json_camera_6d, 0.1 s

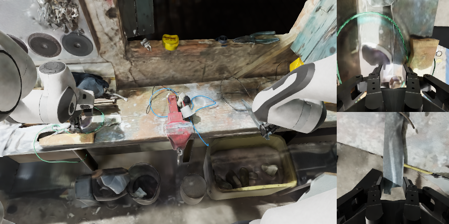R 403 78 868, 0 55 83, 92 -33 23, 35. L -365 56 882, -11 56 82, 15 82 -54, 35. Camera 799, 0 -55 -84
{"right": {"position": [0.403, 0.078, 0.868], "rotation": [-0.402, -0.764, 0.504, 0.915, -0.333, 0.226], "gripper": 0.035}, "left": {"position": [-0.365, 0.056, 0.882], "rotation": [0.982, -0.068, 0.175, 0.154, 0.824, -0.545], "gripper": 0.035}}

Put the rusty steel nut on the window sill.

{"right": {"position": [0.419, 0.108, 0.841], "rotation": [-0.408, -0.752, 0.518, 0.913, -0.339, 0.226], "gripper": 0.000}, "left": {"position": [-0.366, 0.060, 0.884], "rotation": [0.982, -0.068, 0.177, 0.155, 0.825, -0.543], "gripper": 0.035}}
